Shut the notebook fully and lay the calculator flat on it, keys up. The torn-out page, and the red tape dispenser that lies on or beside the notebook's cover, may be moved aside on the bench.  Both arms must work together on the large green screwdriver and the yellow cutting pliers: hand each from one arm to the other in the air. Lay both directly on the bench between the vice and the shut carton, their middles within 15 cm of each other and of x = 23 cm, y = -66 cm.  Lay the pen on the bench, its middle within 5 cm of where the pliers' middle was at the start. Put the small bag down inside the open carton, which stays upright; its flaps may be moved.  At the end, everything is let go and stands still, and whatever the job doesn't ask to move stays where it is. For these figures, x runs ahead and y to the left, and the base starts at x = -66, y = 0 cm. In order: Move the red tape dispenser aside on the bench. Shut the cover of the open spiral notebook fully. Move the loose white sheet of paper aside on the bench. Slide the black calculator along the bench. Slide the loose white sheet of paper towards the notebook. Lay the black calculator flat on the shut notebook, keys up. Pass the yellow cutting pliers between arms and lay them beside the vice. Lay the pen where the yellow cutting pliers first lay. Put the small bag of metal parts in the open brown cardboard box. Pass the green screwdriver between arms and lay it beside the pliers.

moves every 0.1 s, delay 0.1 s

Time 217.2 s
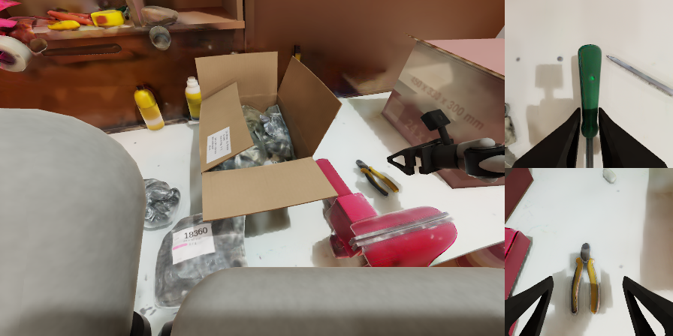C546 R602599359474564572594499535081e614514255 L338618336480578560598517510021e410532265

L500489498
L499488498
L499489497
L498492498
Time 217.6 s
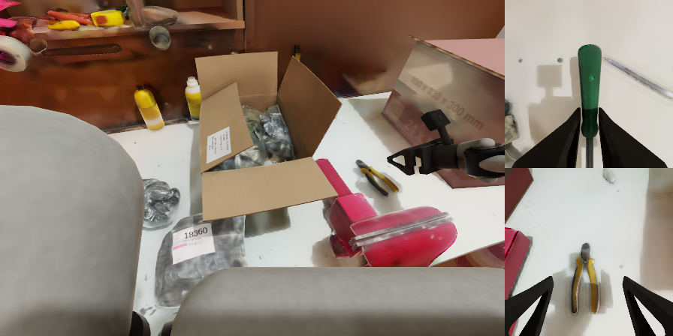C546 R602599359474564572594499535081e614514255 L339615335480578560598517510021e410529263

L496494499
L497496499
L498496499
L497496500
L497496499
L498496499
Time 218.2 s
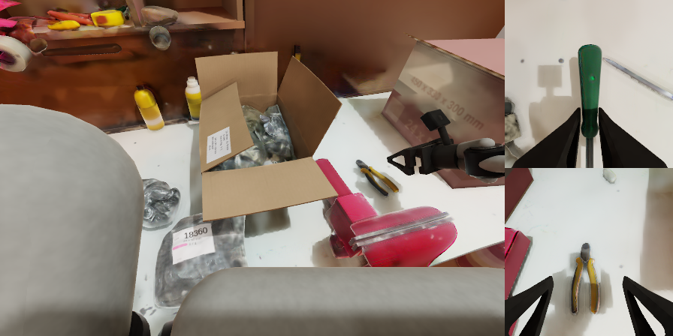C546 R602599359474564572594499535081e614514255 L339614335480578560598518510021e410528263

L498497499
L499498499
hold
hold
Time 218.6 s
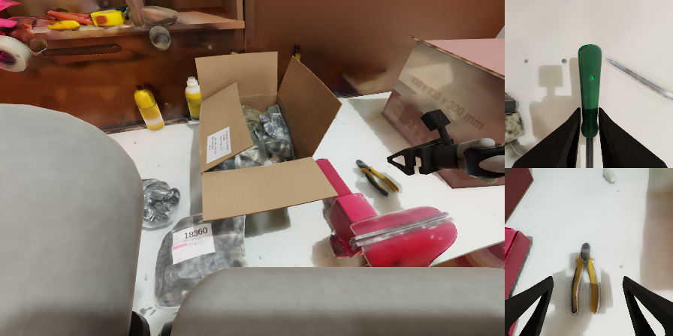C546 R602599359474564572594499535081e614514254 L339613335479577560598518511021e410527262

R489481491499495499481 L513483503497507500490
R477462482497490498481 L524466505493514500490
R474446482499487497490 L528451509493518500490
R478443484500488496500 L526448509494517500490
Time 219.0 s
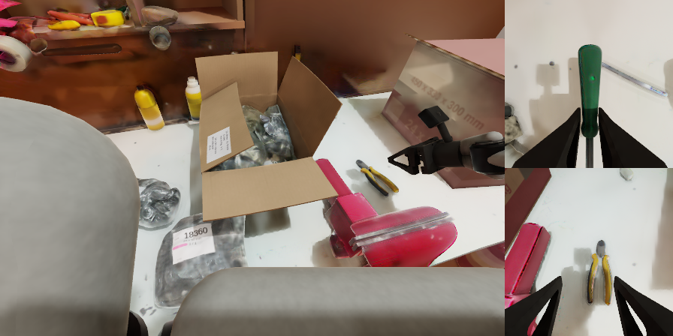C546 R594592353467568566590501544061e613510249 L346607335487582556598518497021e410521259

R478448482499488496500 L528454506494517500490
R475448482500488496500 L531460505493518500490
R473448483500488496500 L534464506492518500490
R471450483499487496500 L535465507492518500490
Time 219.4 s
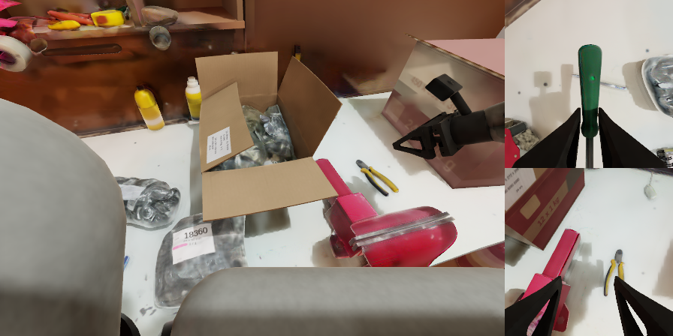C546 R583573345458571556581501559061e610503238 L357590338499587549595516472021e412511253

R472460488500489496500 L531472507494516500490
R474470492501491496500 L527480506496513499490
R474477492499491497500 L524483505496511499490
R483483496500494498500 L516488504498508500490
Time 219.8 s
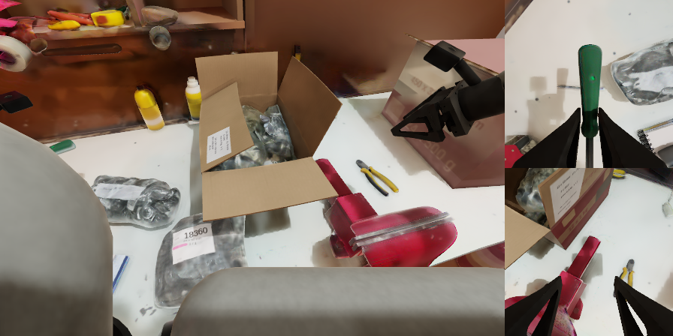C546 R571560339453574548572500570061e609500233 L369581340509591540587512453021e413507250

R478483498502493499500 L519488506499509499490
R472485496501492500500 L524489506499511498490
R463483495501490500500 L530487508499513497490
R475486498501493500500 L519490505500509498490
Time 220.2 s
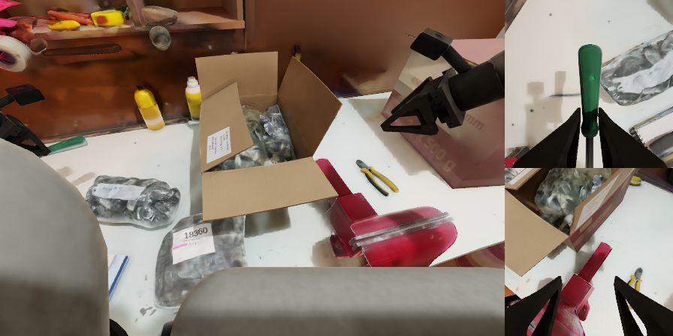C546 R562554337449575543564500577061e608500234 L378578342516592537581509442021e414506249

R476491499501493500500 L520492505500509498490
R470493500500493501500 L527492506499511498490
R461491499501491501500 L533492508499513498490
R473493501502493500500 L521494506500509499490
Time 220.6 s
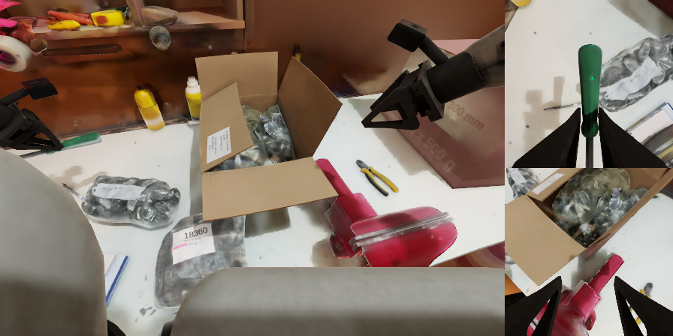C546 R550552335444574536556501583061e609499238 L387575343523591534574506433021e414505249

R476495502502494500500 L522496506499509498490
R470496503501494500500 L529498506498512498490
R462495503501492500500 L537497509499514497490
R474497503501494500500 L527497508500510498490
